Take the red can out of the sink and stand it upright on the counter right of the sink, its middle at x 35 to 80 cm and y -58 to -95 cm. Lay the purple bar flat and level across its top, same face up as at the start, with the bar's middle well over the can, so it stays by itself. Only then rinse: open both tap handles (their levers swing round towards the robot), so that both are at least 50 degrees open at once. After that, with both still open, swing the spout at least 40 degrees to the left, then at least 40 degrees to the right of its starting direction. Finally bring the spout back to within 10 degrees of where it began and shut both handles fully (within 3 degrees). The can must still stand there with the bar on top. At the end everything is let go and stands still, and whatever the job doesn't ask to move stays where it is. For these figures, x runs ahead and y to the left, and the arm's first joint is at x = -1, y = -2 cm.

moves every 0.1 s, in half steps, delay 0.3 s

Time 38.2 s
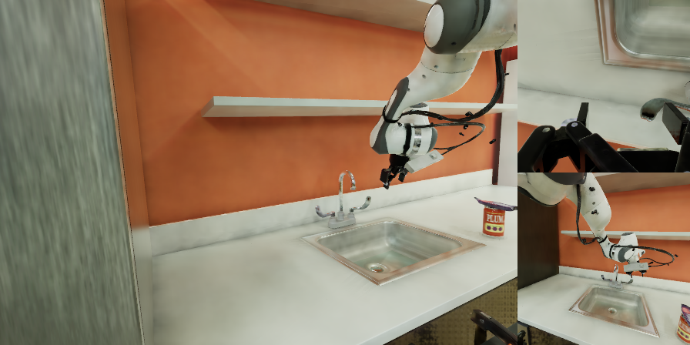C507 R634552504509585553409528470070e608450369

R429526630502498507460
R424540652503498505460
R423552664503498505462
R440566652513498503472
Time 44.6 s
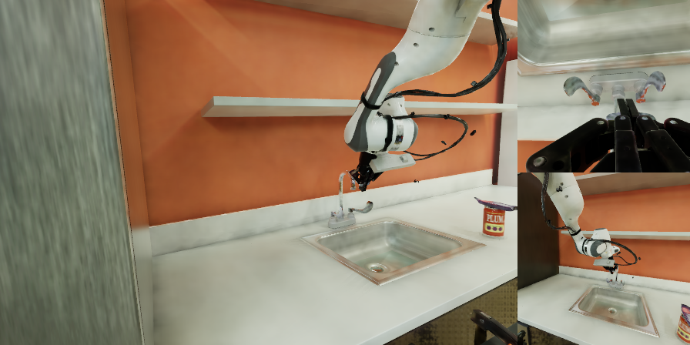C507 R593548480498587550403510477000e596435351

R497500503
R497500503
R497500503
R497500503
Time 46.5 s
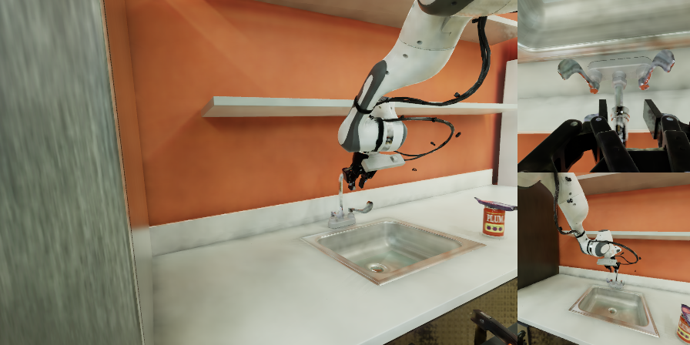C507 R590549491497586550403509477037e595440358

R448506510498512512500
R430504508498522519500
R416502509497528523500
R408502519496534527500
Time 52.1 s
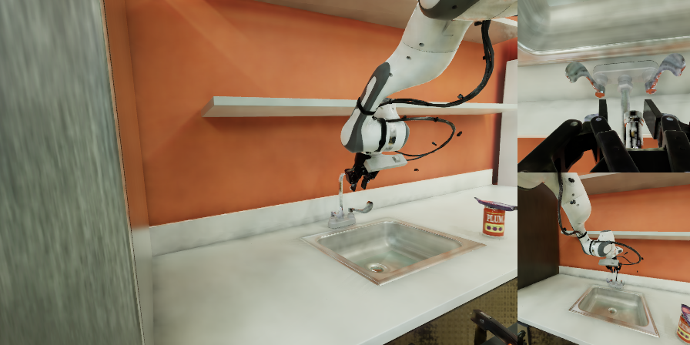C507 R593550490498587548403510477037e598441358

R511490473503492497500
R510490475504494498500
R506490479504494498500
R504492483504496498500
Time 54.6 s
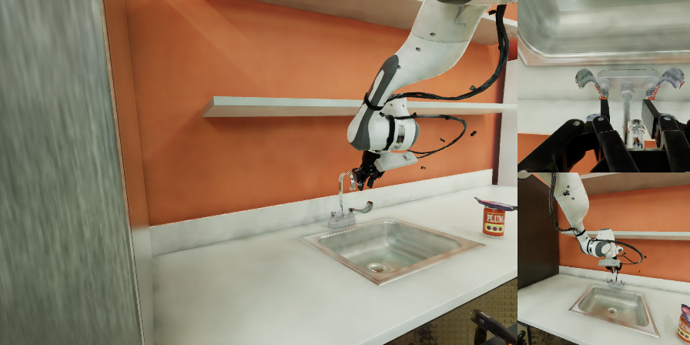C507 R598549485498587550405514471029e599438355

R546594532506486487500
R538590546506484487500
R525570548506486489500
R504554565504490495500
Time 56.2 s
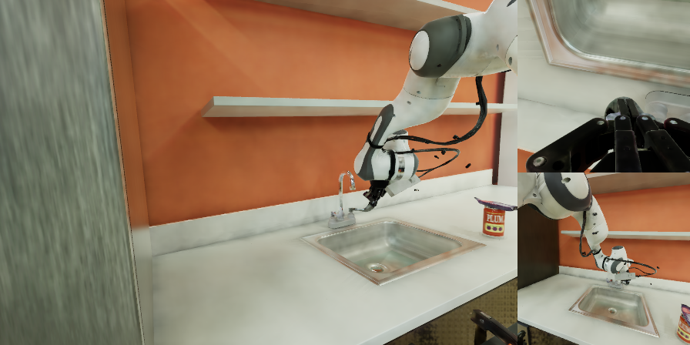C507 R616571509504585553411527462000e605461377

R510514552
R511514544
R510512542
R510512539
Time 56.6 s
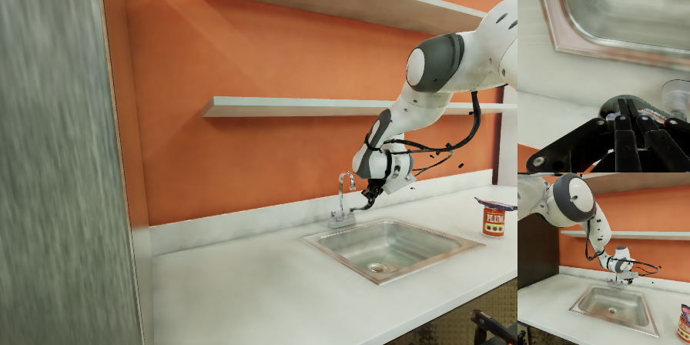C507 R616571516503584553412527462000e606467381

R508512537
R511512532
R511512524
R511510522
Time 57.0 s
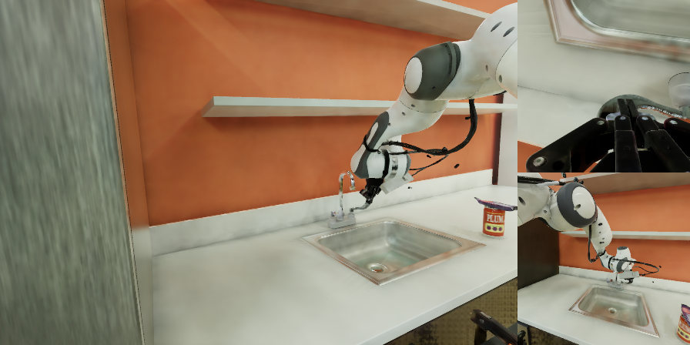C507 R616571520503584554412527462000e606470382

R509510520
R516508493500504500500
R523508462500506500500
R520504462500506503500
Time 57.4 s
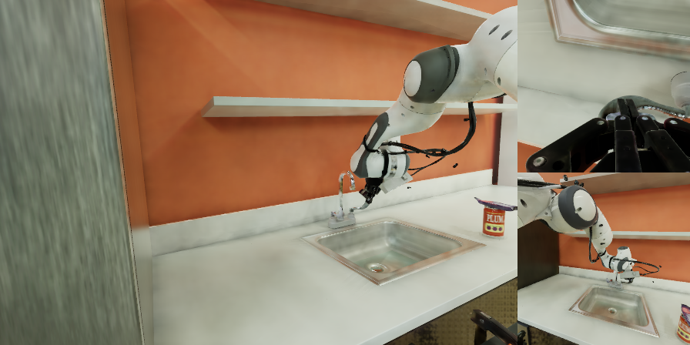C507 R616572521503585553412527461000e606471383

R520496437500508503500
R515486414500510503500
R511478394501512506500
R507476405499510504500
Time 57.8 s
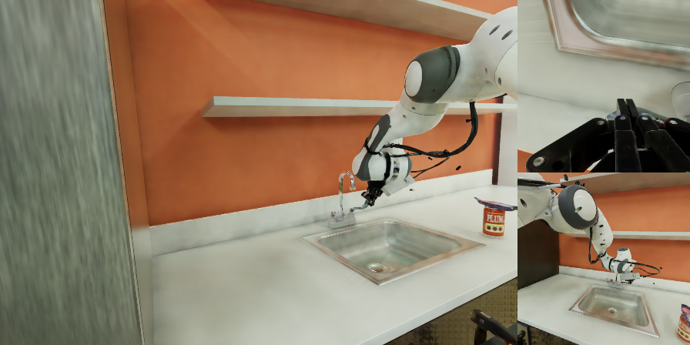C507 R618575519504585553412528462000e606470382

R491476400498510509500
R475476397498512512500
R460478391500512513500
R462480410498510512500
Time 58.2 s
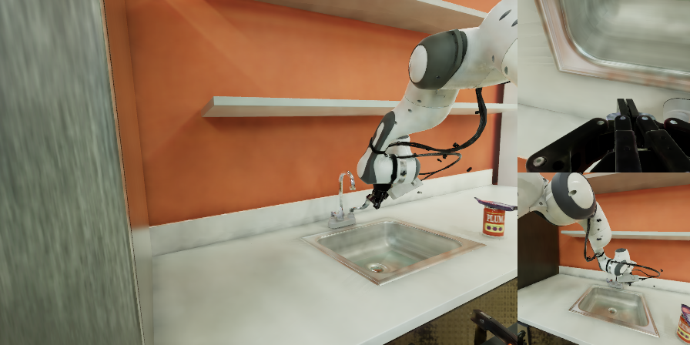C507 R620575508505585553410527465000e606463378

R447480416500510513500
R432478425500510516500
R419478425500510516500
R435480437500508513500
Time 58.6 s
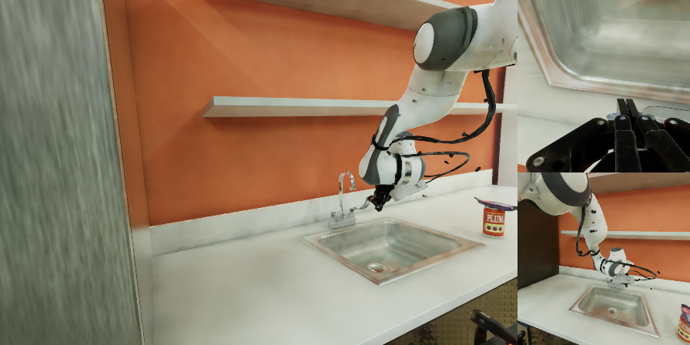C507 R616574498504585552408524468000e606457374

R434480439500510513500
R431480439502510514500
R420480436502510514500
R436482446500508513500
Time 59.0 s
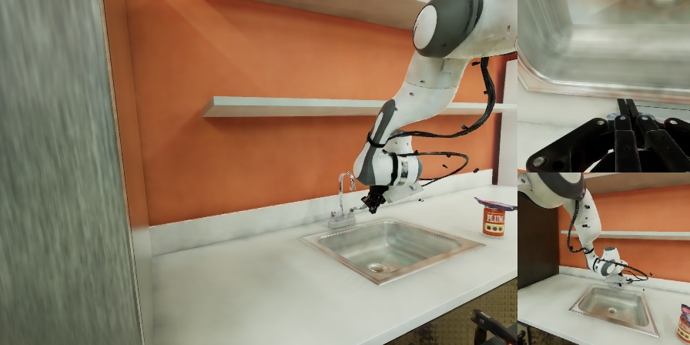C507 R606574491501585552407519470000e603452371

R430482449502510514500
R425482453500510516500
R429482458502510514500
R433486485501508511500
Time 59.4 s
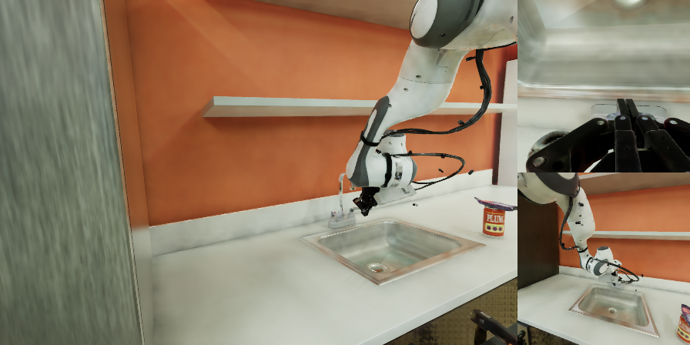C507 R595574484497585552405514472000e599449368

R443490513501508508500
R446492529501506508500
R445494540501506508500
R437500537498504509500
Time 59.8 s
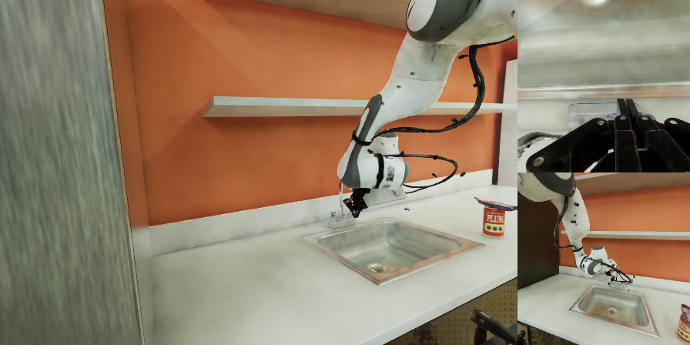C507 R585574482495585552404510474000e596448366

R431504529498504509500
R423504528498504509500
R418502529497502510500
R420502536495502509500
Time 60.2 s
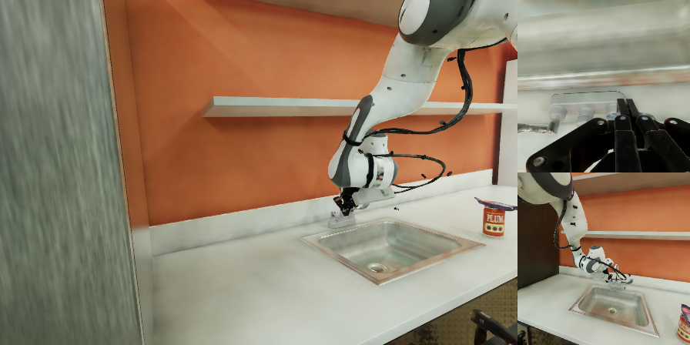C507 R577572485492585553404507475000e592449367

R425502542495504509500
R443502542497504507500
R456502539498504506500
R470502535498504506500
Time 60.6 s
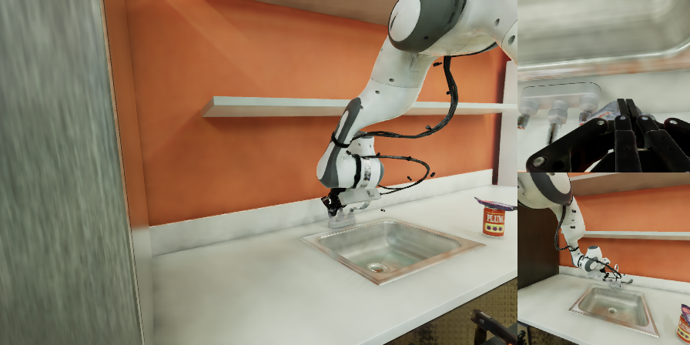C507 R566573488489585552404504473000e588452368

R478502531496504505500
R479502529496504505500
R479502529497504503500
R484500523497506503500
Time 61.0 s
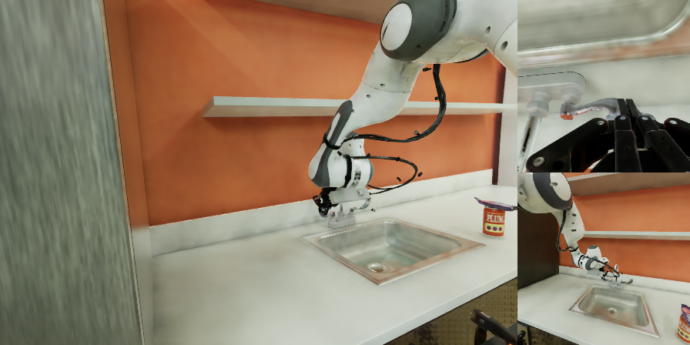C507 R560573492488585552404503473000e585455370

R488500518497506503500
R492500514499504504500
R490500512
R502486494
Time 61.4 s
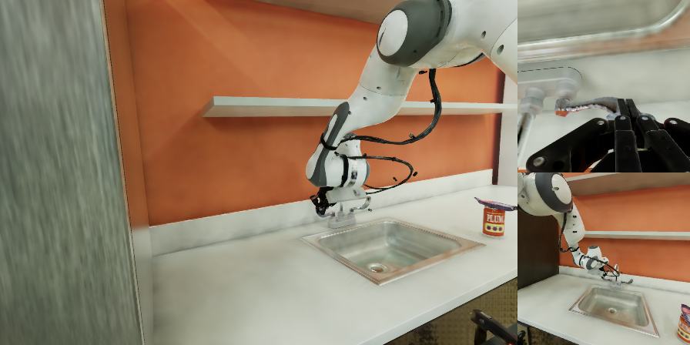C507 R558573494488585552404502473000e584456371

R516472474500504503500
R540448447500506503500
R561424421500506500500
R581402406500508500500
R591388399500510500500
R569414414500506500500
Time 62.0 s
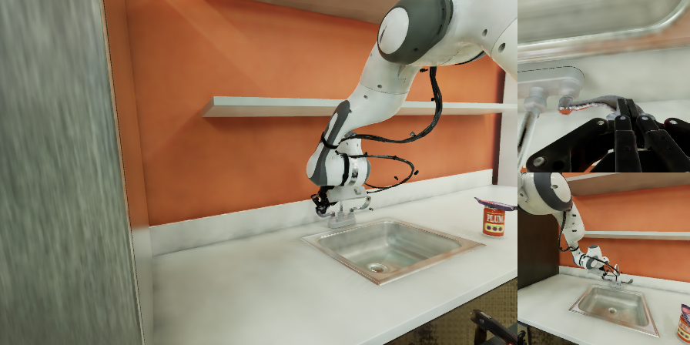C507 R560571493488585552403502474000e585454369

R570416415500506500500
R573416415498506499500
R575420419498506499500
R570422423
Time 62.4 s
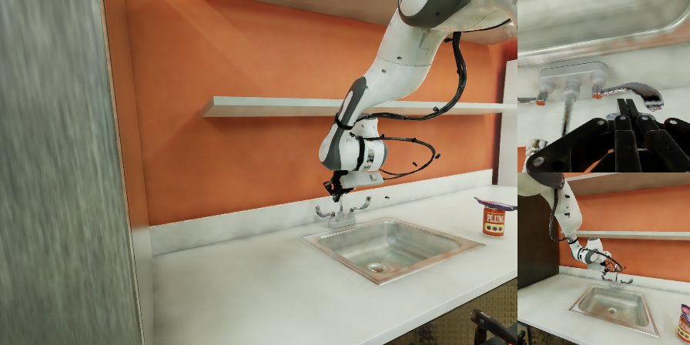C507 R571558485491584554402503479000e589443359

R544446433
R521468445
R509488456
R505498465
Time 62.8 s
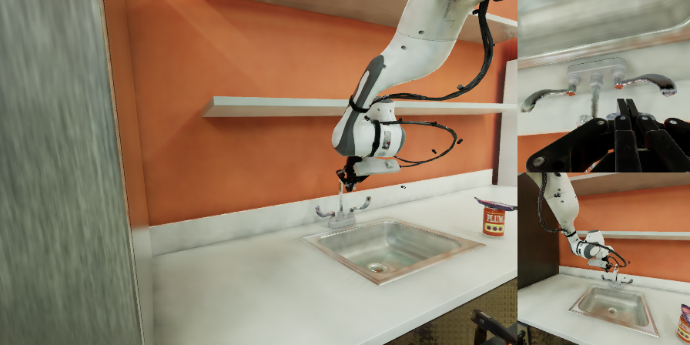C507 R582546479493583556401503484000e593435350

R505500471
R506498474
R505494478
R505492484
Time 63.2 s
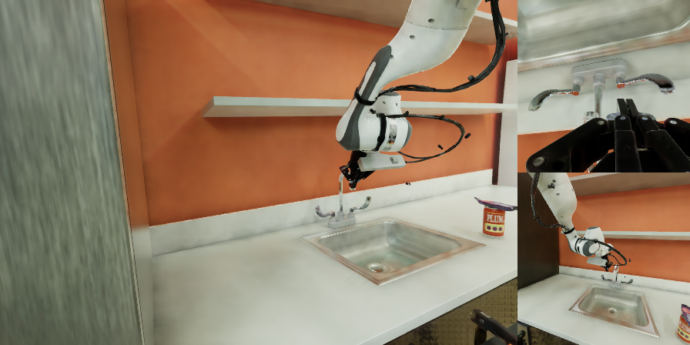C507 R582545476493583555401503484000e595433346

R503494490
R501496496
hold
R497502503
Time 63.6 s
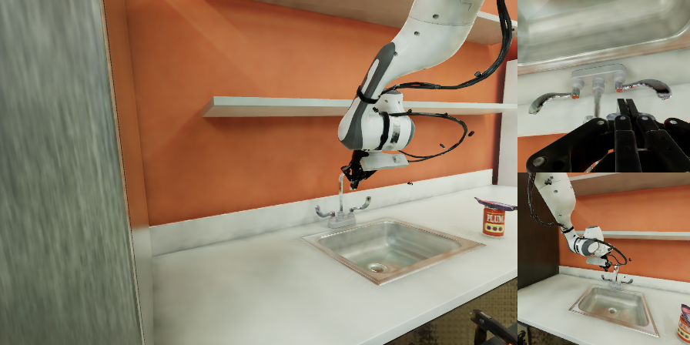C507 R583544474493584554402503482000e595432345

R499504504
R499504504
R499504504
R499504504
R499502504
R499502504
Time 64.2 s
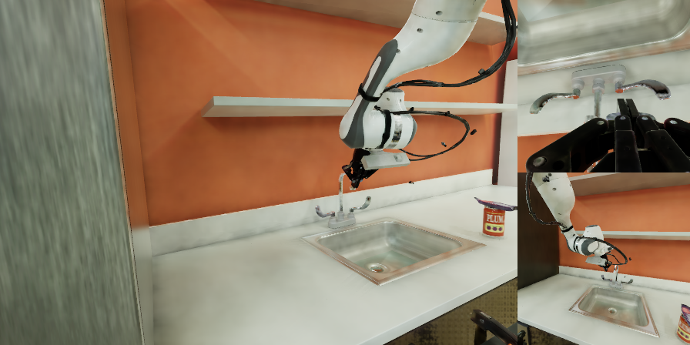C507 R583544473493584554402503482000e596432343

R499502504
R499502504500502500540
R499502504500502500540
R499502504500502500540
R499500504500502500540
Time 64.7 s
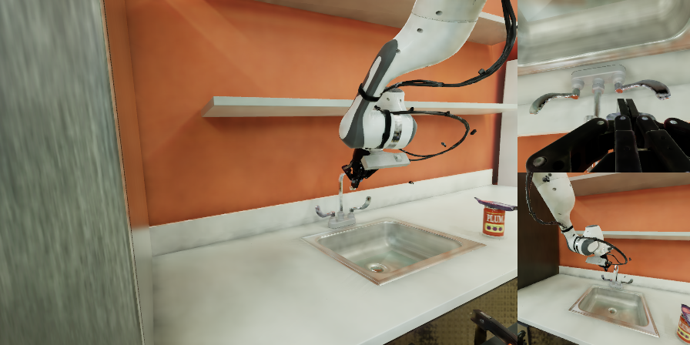C507 R583544473493584554402503482002e596432343

R499500504500502500540
R501498506502502501540
R499498504502502501540
R499498504502502501535
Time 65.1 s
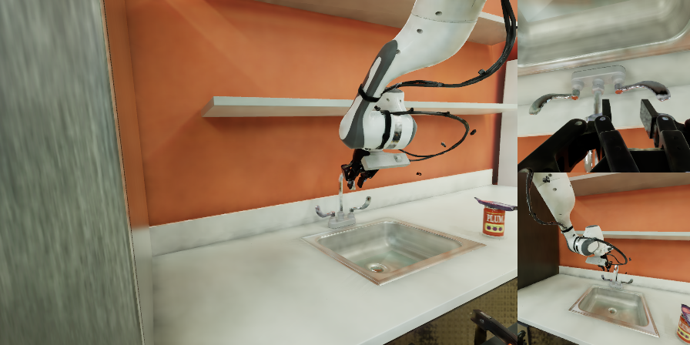C507 R583544473493584553402503482035e596432344

R499498504502502501526
R499498504500502500517
R499500504500500500508
hold
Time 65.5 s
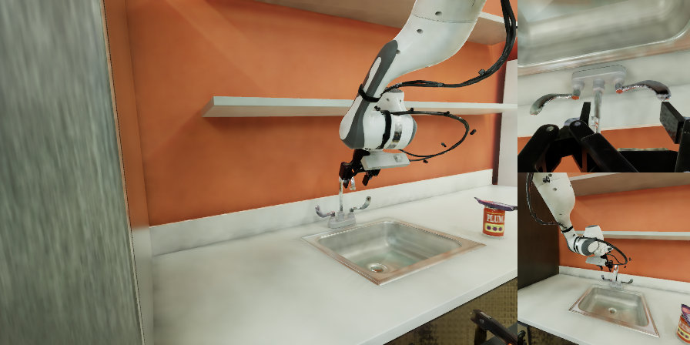C507 R583544473493584554402503482071e596432344

hold
hold
hold
hold
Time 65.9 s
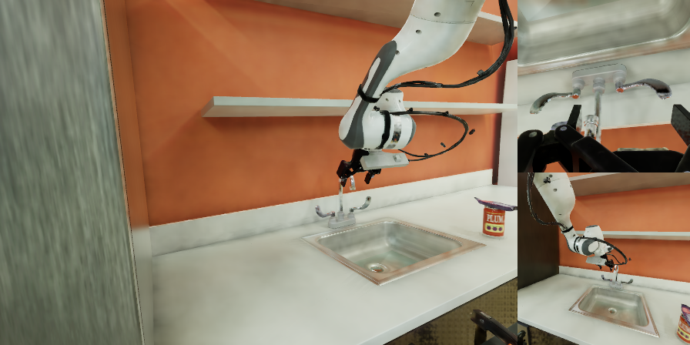C507 R583544474493584554402503483084e595432344

hold
hold
hold
hold
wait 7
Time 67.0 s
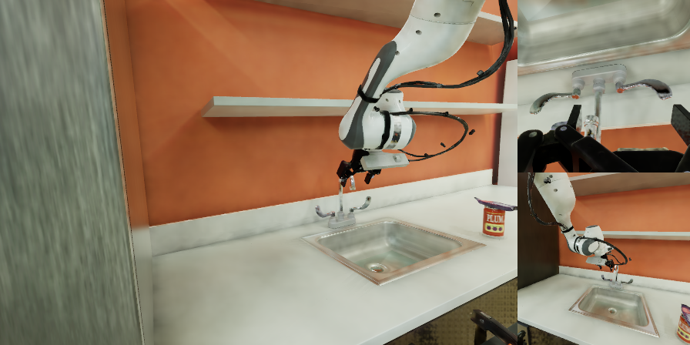C507 R583544474493584554402503482084e595432344

done
